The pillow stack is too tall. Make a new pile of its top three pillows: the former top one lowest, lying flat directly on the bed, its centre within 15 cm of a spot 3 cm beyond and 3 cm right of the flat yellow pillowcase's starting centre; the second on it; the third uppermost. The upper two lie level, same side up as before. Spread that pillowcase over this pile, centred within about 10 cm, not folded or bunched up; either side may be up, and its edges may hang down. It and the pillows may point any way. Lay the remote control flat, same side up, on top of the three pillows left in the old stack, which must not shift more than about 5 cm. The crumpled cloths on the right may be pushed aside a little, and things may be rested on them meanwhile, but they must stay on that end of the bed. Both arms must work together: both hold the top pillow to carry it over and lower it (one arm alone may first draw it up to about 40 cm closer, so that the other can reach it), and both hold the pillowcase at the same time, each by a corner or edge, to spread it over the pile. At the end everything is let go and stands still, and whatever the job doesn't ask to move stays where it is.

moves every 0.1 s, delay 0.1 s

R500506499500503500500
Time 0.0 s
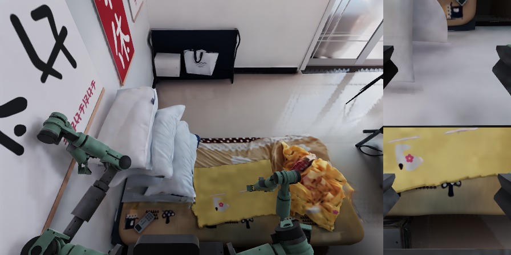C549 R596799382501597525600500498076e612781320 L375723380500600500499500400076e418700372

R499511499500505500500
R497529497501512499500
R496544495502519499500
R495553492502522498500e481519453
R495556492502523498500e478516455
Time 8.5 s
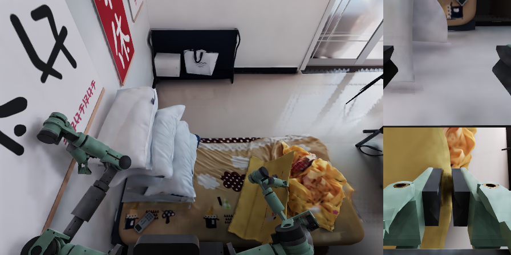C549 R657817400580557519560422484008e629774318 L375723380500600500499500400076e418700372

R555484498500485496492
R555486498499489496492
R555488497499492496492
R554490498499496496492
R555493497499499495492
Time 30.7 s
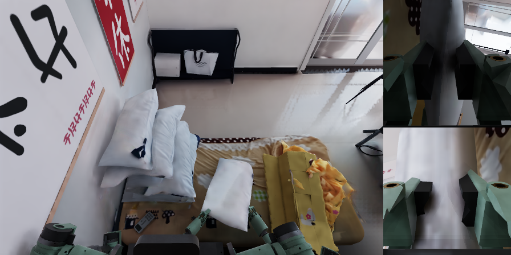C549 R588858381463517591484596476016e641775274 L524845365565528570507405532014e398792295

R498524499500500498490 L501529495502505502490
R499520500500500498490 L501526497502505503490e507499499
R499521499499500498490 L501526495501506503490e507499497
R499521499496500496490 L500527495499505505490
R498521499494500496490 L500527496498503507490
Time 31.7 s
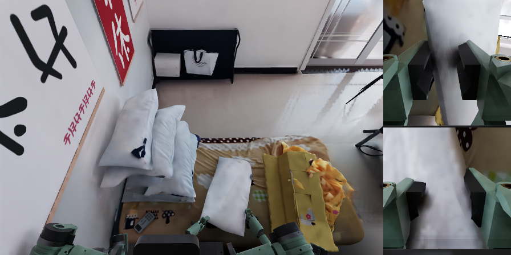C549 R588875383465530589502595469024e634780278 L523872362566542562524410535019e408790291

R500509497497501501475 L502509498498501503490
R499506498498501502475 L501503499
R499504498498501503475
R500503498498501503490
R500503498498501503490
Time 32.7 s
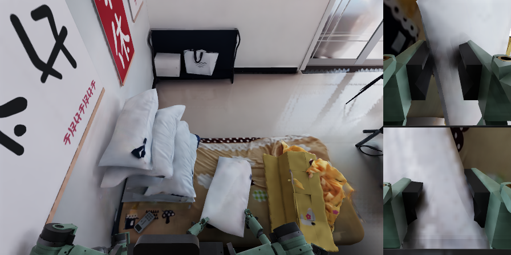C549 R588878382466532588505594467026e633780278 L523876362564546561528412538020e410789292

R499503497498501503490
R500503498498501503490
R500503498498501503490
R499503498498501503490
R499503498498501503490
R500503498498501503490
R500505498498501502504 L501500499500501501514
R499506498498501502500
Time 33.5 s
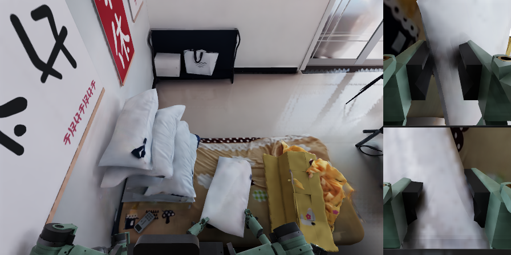C549 R588878382466532588504594467026e633781278 L523876362564546561528412538021e410789292

R499507498498501503514 L501501499501501500517
R499508497498500503513 L500500500501501500509
R500507498499500500527 L500500500501501501523
R501505500499500499520 L500500500500500500521
R503505498499500500532 L498499499500500500533
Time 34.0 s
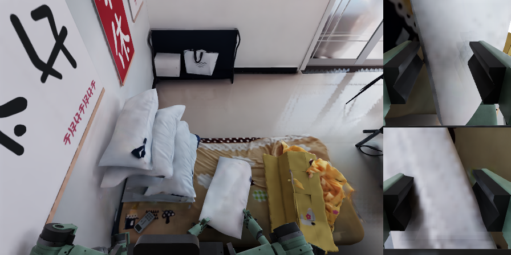C549 R587882380465534587501593464054e631782279 L524877360565547560529412537051e408789291

R505505496500500500521 L495500499500500500522
R516504491500500499514 L485499497500500500515
R525503486 L475498495500500500505
R528499485499499500500 L467498494e466509476
R528495486500498500500 L465497494499498500500e467507474
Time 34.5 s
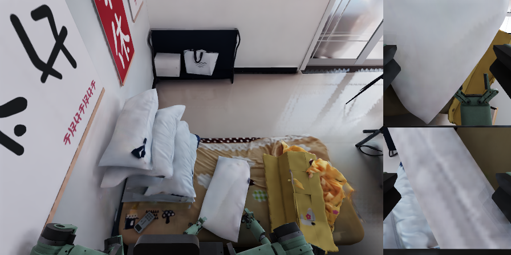C549 R593882377464533587500594465074e633781279 L517874359565546560530411536072e402791287

R509479496501494499500 L464485500500490500500
R490464505502490500500 L465474505501483500500
R475456512502489500500 L465460508501478500496
R465452517503489500500 L462450510501474501500
R459452519503491501500 L461447508501475501494e505494471
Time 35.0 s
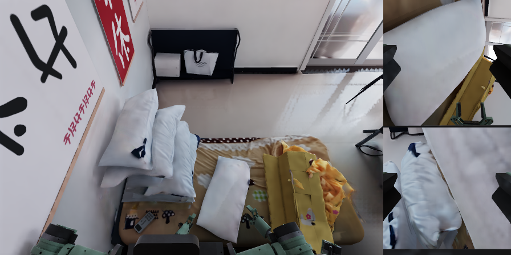C549 R588862380450529582505595469074e648770280 L496857363543545578517411542071e394791268

R456456520503492500500 L460446507502478502495e502496482
R454458522502493501500 L460446509504482502495
R453459523502494501500 L461446510504484502500
R452460523503495501500e498501512 L460445512505485501500
R451461523503496501500 L462445512505486500500e496502505
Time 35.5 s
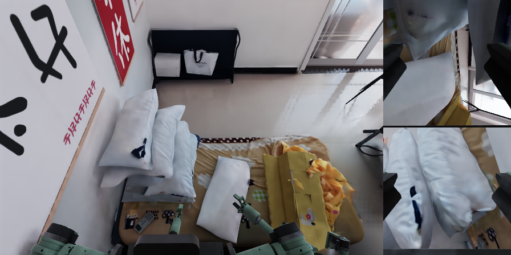C549 R564841390440524576506597475074e653766286 L477830368515540590507409540065e396789258

R451460523502496500500 L462445514506487501495e493506515
R450459522502496501500 L464444516507489500495
R451458522502497501500 L464444516507489500494
R451458520501497501500 L465443517507489500500e500505520
R453457519501497501500 L468442516506490499500e499507530
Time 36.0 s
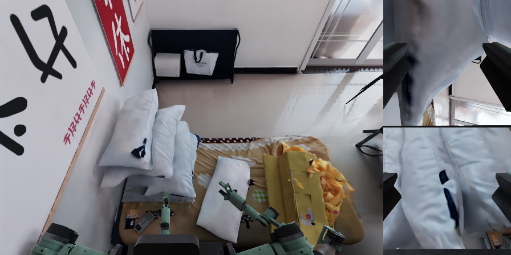C549 R536817403434520573506598480074e647770296 L455798377490529595499404529059e397789261

R453456519501497500500 L469440518507491499500
R453454518501497500500 L471439516507492499495
R455454517 L472440514506492500495e511503533
R454452516501498500500 L476441513504493500500e514502542
R455451515500497501500 L481442512504494500500
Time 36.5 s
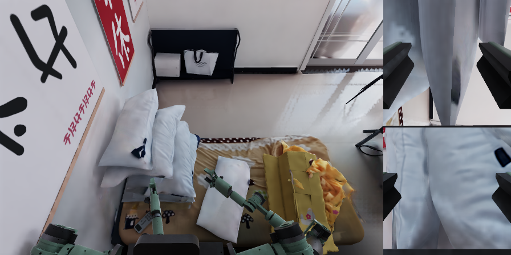C549 R512792412431518570507598482074e632777308 L439766385475519595497402519054e400791275

R456450514 L489460507503496499500
R456448513501498500500e454512529 L495477503e505499532
R457448512 L499491501e496502535
R458447511500498500500 L501495501
R458446510 L502498500
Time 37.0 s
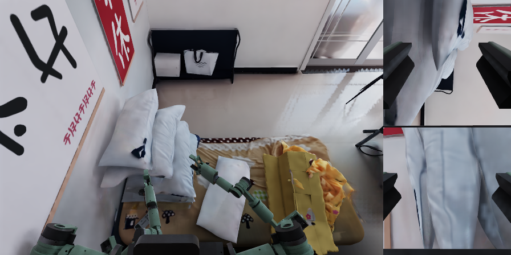C549 R489764420428517568507598483074e610781324 L435755387472517594495401516054e404791289

R459445510500498499500 Le496500520
R462447508 Le495500526
R465449508e447485531 L501498501
R476467505e462490518
R486482502 Le496499522
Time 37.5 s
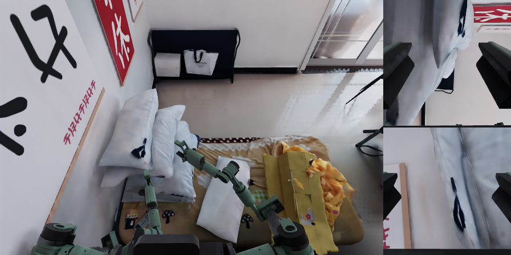C549 R470737423427515566506599484074e588776341 L435755387472517594496401517054e403791294

R495495501 Le496499523
hold
R500503500
R500503500
hold
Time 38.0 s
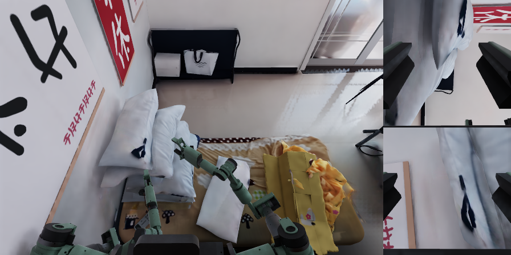C549 R470736424427516567508598484074e584774343 L436755387472517595496401516054e402790298

hold
hold
hold
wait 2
L499500503
L498501506
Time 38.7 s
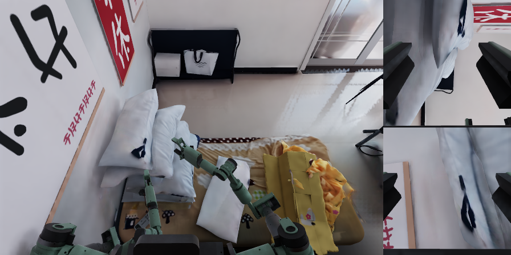C549 R470736424427516567508598484074e584774343 L436755387472517595496401516054e401790300

L495503515
L493504523e487497531
L492504527e485495537
L491504529
L491504528
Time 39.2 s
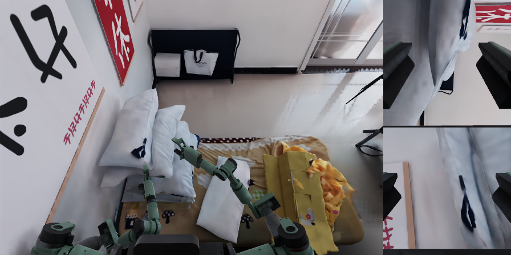C549 R470736424427516567508598484074e584774343 L432757397472517595495402517054e396789310

L491504526
L494503518e490496518
L497502510e494496516
L499500504500499500460
L499500501500499500460
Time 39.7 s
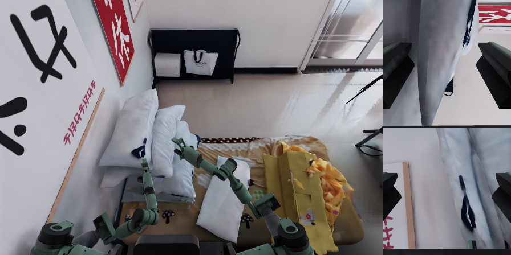C549 R470736424427517567508598484074e584774343 L429758407472517595495401516049e391788317

L500500500500500500460
L500499500500500500475
L500500500500500500482
L500501500500500500482
L500500500500500500482
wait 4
L500498500
L501495500
L504486500498500500490
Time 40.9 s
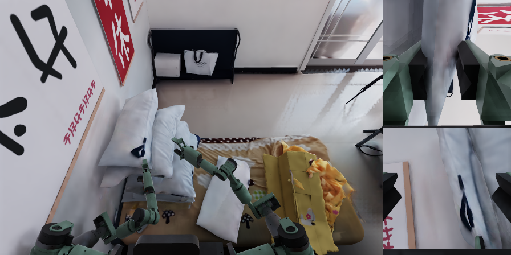C549 R470736424427517567508598484074e584774343 L429757407471517594495401516018e393786319

L506478500497500499490
L510473499497500498490e525485524
L514473498497500499490e527481528
L522472496497501499490
L528472494497501498490
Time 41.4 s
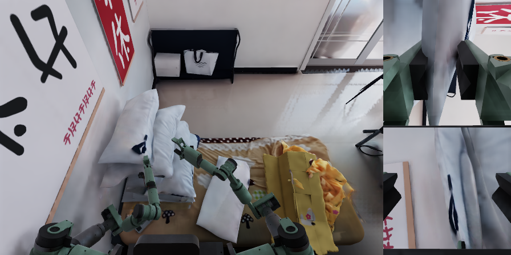C549 R470736424427517567508598484074e584774343 L435744406471523593494403522017e405779328

L530475493
L530476493498500499490e532469527
L520483495e518471532
L511489498
L504496499
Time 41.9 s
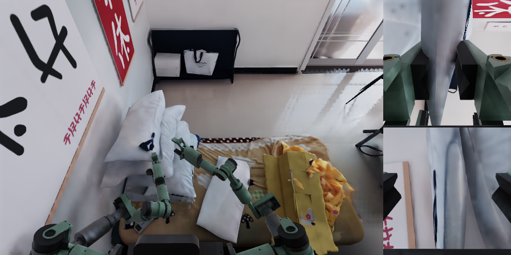C549 R470736424427517567508598484074e584774343 L447735403472526592492404525016e419768337

L501498500e501495506
Le499496506
hold
hold
hold
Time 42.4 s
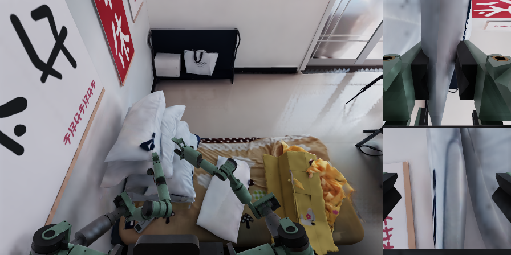C549 R470736424427517567508598484074e583774344 L447734403472526592493404525016e419767338

R496501503
R493502506
R482505515500499500500
R472507524
R469507526499499500500
R470507525
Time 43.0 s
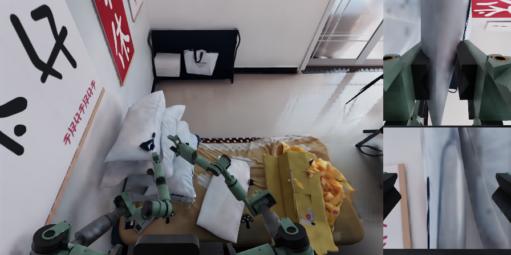C549 R460740434427518566508598482074e577771347 L447734403472526592493404525016e419767338

R472505523e474491507
R475504520e474492504
R477504517
R479503517
R486502511
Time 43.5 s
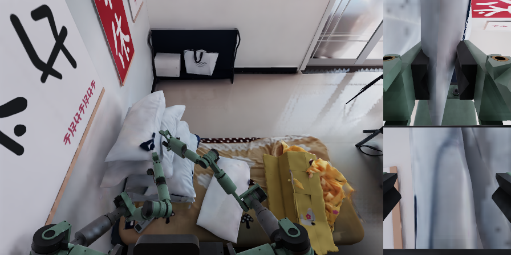C549 R449743444427518566508598482074e567767350 L447734403472526592493404525016e419767338

R492500506
R497500503500500500460
R499500501500500500460e495501497
R500500500500500500460e496502497
R500500499499500500460
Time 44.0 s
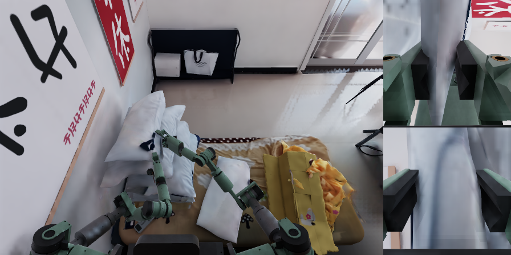C549 R445742446427517566508598483036e563765351 L447734403472526592493404525016e419767338

R500501500499500500474
R500502500500500500486
R500502500500500499487
R500502500500500499487
R500502500500500500487
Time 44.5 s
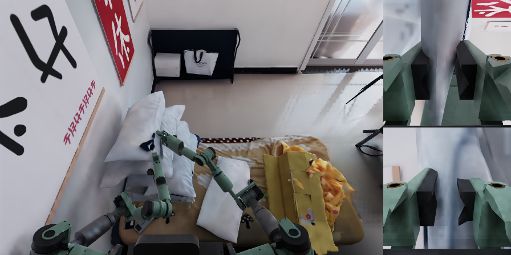C549 R445741446426516566507598483013e563765351 L447735403472527592493404526016e419767338

R500502500
R500502500
hold
hold
hold
hold
R500502500
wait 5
R501502500
hold
hold
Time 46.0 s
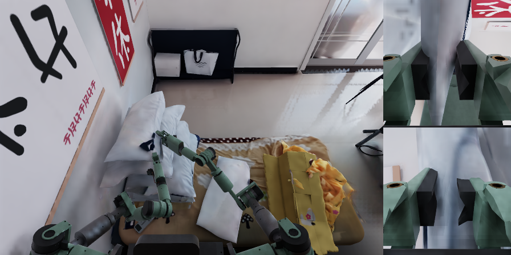C549 R445741446426516566507598484013e563765351 L447735403472527592493404526016e419767338

hold
hold
hold
L500501500499500500514
L500501500499500500506
L501500500500500500505
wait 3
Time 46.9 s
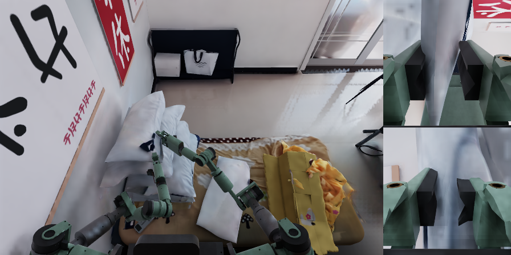C549 R445742446426516566507598484013e563765351 L447735403472528592492404527022e420767338

L500500498500500500520
L501501496500500500520
L504504487500500500518e500493509
L507506477500500500508e503491510
R504501500501501501490 L507508473
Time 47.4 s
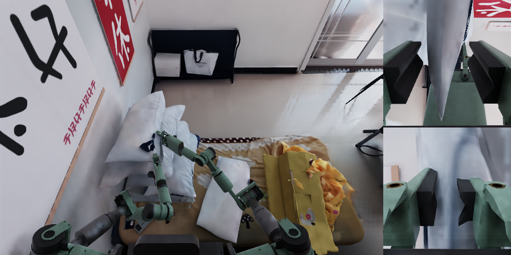C549 R445742446426516566508598484013e564766350 L448736399472527592492404526041e420766339

R508501499 L507512471499500500500
R520502498506501503490 L498522480495498500500
R531503497511502506490 L491530489492497500500e495507494
R540505497512503507490e535527474 L484535495490496499507e490509496
R542505497512503507490e538522475 L482537498489496499507
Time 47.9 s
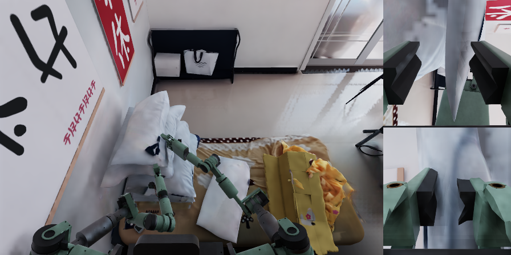C549 R456747444427505569501600494013e575774343 L447748389469536588491407535044e421769335

R549505493508504505490 L480539497487495499509
R554505489505504502490 L479538495486494498506
R557505485502504502490 L478537492485493497507
R559505483502505500490 L478537490484492496505
R560507483502506499490 L478535487482491495507
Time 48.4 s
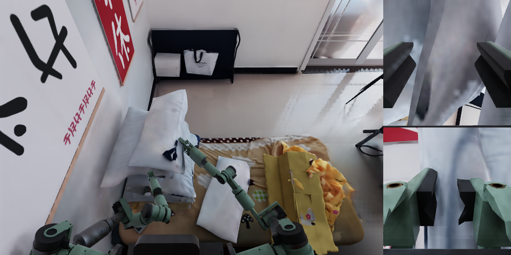C549 R481750439432496573495600501013e594782330 L438765386464556575483417554052e416773332

R560507484502505499490 L478533485481491494505
R560505483502505499490 L479532483481490493507
R560506483501505499490e539502461 L480532481481489493506
R560506484501505500490 L482533480481489493508
R559508484501505500490 L484533481482490493506
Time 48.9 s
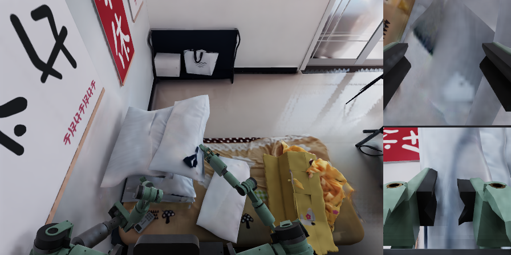C549 R515755429440496580495600501013e617784309 L426785377462583540460446574060e415776327

R556511483502505499490 L486536482483490493507
R553517481502504499490 L488538483484490494506
R546528480501503499490 L491538486487492495507
R541536478 L493540488489493495505
R538541478501502498490 L495541490492493496506
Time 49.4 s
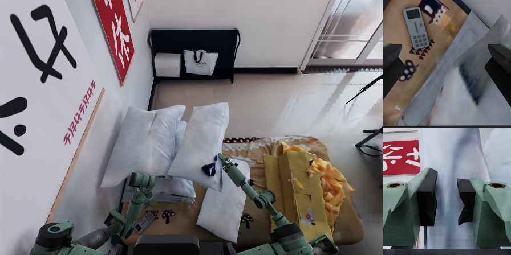C549 R541768419445496583495600501013e639775292 L420805369468594510443472577068e413780320

R538541478501502498490 L497541492493494497505
R537541477 L499542494494495497505
R537541477501501498490 L500542495495496498500e486509490
R537541477501502498490 L501541496497497499500e482509493
R537541478 L500541498498497499500
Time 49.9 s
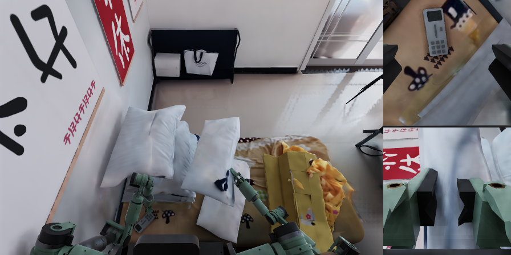C549 R559789408447498585496600500013e653765283 L420825367472596499434482573071e410784313

R537541478501501499490 L502542498498497499500
R536540478502502498490 L503542497
R534540478 L503541498499498500500e485506496
R533541478501501499490 L504541499500497500500e483505501
R524541481 L503541501
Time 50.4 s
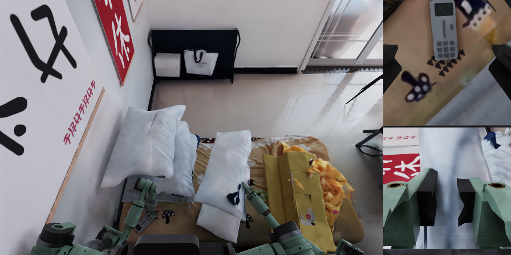C549 R581815396449499586498600500013e655763278 L421848367473596496430483570071e405787308

R517541484501501499490 L505541499501499500500
R510540487 L505540499501498500500
R507541488501501499490 L506541498501498500500e494501502
R505541488 L506538499e492501506
R505541488501500499490 L504535500501499501500
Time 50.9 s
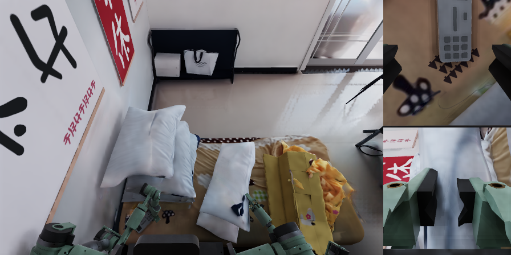C549 R588837388451500587498600499013e647771278 L424868366473596496428483567071e402788307

R504538490501500499490 L503524501
R504536491 L502513499
R500522494501500499490 L501505500e492501506
R499511497 Le490501508
R499502499 L498500501
